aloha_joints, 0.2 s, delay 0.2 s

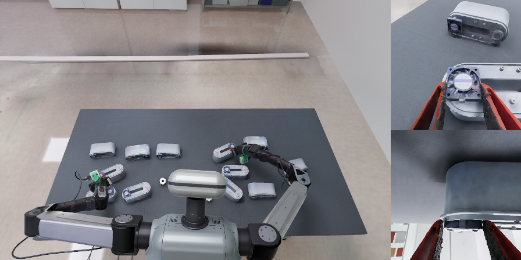R joints 22 136 -88 -32 -41 -149, 585 -228 85, 50 34 -80, -52 85 4, 38. L joints 9 94 -50 106 70 -120, 338 545 86, 73 41 -54, 49 -87 1, 39. Camera -129 7 1303, 57 1 -82, 5 -100 2
[0.165, 1.647, -0.876, 1.858, 1.221, -2.099, 0.39, 0.377, 2.379, -1.528, -0.553, -0.723, -2.607, 0.38]

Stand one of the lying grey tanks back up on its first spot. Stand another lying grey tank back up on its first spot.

[0.200, 1.664, -0.895, 1.930, 1.224, -2.123, 0.00, 0.372, 2.376, -1.546, -0.541, -0.701, -2.702, 0.00]
